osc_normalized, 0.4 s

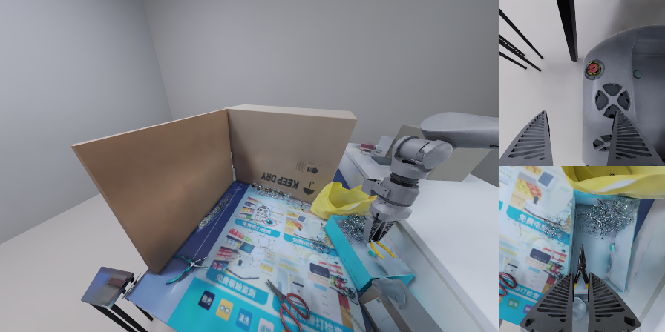R 365 -431 191, -8 -1 -100, 10 -100 0, 27. L 31 278 -290, 26 0 -97, 1 -100 1, 119. Base. Camera 46 23 667, 87 0 -49, 0 -100 1

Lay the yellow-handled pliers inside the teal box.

[-0.006, -0.094, -0.116, -0.007, 0.000, 0.004, 1.00, 0.000, 0.000, 0.000, 0.000, 0.000, 0.000, -0.98, 0.000, 0.000, 0.000]
